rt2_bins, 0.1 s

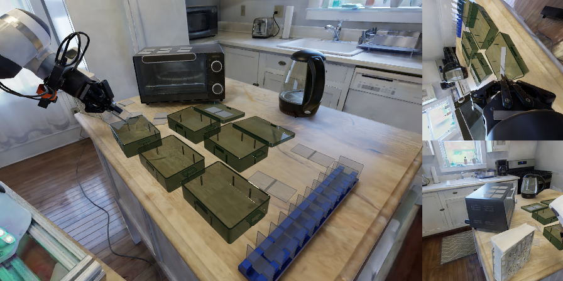R 396 36 95, 37 -65 -66, -32 58 -75, 2. Camera 9 -560 384, 71 45 -54, 52 -85 -4

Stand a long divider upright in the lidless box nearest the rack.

0 127 118 128 132 130 123 255
